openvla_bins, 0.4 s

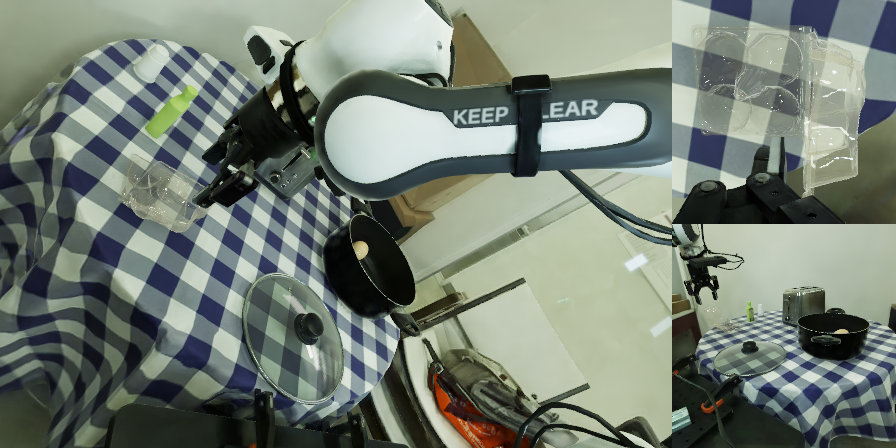R -172 -58 551, -74 43 52, 4 80 -60, 73. Camera 508, 73 -51 -45

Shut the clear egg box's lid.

108 135 142 131 132 134 209
